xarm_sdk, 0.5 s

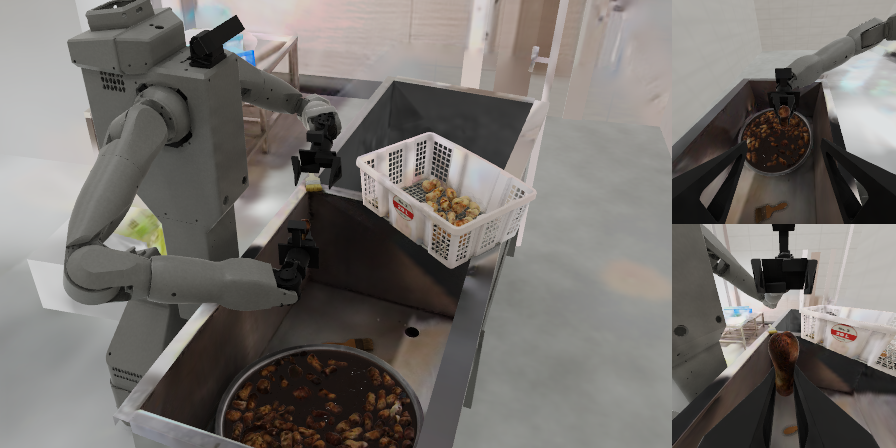R 423 -163 152, -18 98 1, 98 18 1, 18. L 400 -44 241, 17 -93 -33, -98 -17 -2, 89. Camera 968 -1457 1149, -28 78 -56, 94 34 0
right.set_servo_cartesian([423.3, -162.7, 152.0, 48.9, -89.4, -128.3])
right.set_gripper_position(173)
left.set_servo_cartesian([400.0, -43.9, 241.4, -177.1, -70.6, -82.8])
left.set_gripper_position(841)

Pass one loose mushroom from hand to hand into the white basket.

right.set_servo_cartesian([423.1, -162.5, 152.1, 46.1, -89.5, -125.4])
right.set_gripper_position(140)
left.set_servo_cartesian([403.5, -51.6, 237.2, -178.3, -70.5, -81.4])
left.set_gripper_position(791)
